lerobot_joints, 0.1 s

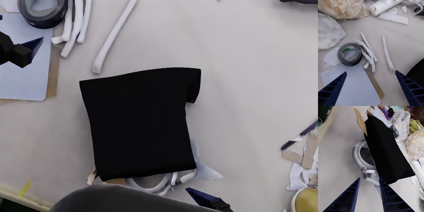R joints 16 -58 47 -133 7 12 -118, 199 -54 96, 48 73 -48, 74 -5 67, 42. L joints -3 32 28 -119 54 73 107, 438 356 205, 76 -23 -60, -27 -96 2, 103. Camera 135 -12 872, 30 7 -95, 24 -97 0
{"right_j1.pos": 16.0, "right_j2.pos": -58.5, "right_j3.pos": 47.1, "right_j4.pos": -132.7, "right_j5.pos": 7.1, "right_j6.pos": 11.9, "right_j7.pos": -118.4, "right_grip.pos": 41, "left_j1.pos": -2.6, "left_j2.pos": 32.0, "left_j3.pos": 27.5, "left_j4.pos": -118.6, "left_j5.pos": 54.1, "left_j6.pos": 73.0, "left_j7.pos": 107.2, "left_grip.pos": 100}

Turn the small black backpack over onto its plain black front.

{"right_j1.pos": 9.6, "right_j2.pos": -59.0, "right_j3.pos": 52.5, "right_j4.pos": -133.2, "right_j5.pos": 6.6, "right_j6.pos": 16.8, "right_j7.pos": -120.8, "right_grip.pos": 41, "left_j1.pos": -2.6, "left_j2.pos": 32.0, "left_j3.pos": 27.5, "left_j4.pos": -118.6, "left_j5.pos": 54.1, "left_j6.pos": 73.0, "left_j7.pos": 107.2, "left_grip.pos": 100}
